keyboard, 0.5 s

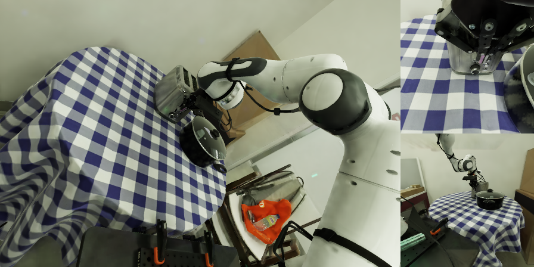R 350 436 805, -1 98 21, 99 -3 16, 0. Camera 553, 48 45 75, 68 -73 0

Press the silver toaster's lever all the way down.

> f8 s1 x1
